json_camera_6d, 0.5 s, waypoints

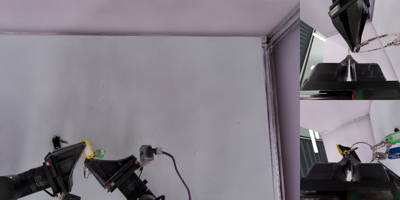R -147 157 742, -68 -72 15, -24 41 88, 7. L -167 119 717, 94 -33 6, -10 -13 99, 2. Camera 1016, 0 -20 -98
{"right": {"position": [-0.147, 0.157, 0.742], "rotation": [0.697, -0.561, 0.446, -0.236, 0.408, 0.882], "gripper": 0.007}, "left": {"position": [-0.167, 0.119, 0.717], "rotation": [0.317, 0.935, 0.156, -0.104, -0.130, 0.986], "gripper": 0.002}}

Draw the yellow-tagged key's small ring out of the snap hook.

{"right": {"position": [-0.142, 0.155, 0.748], "rotation": [0.708, -0.534, 0.462, -0.253, 0.419, 0.872], "gripper": 0.004}, "left": {"position": [-0.170, 0.124, 0.725], "rotation": [0.318, 0.937, 0.145, -0.113, -0.114, 0.987], "gripper": 0.000}}
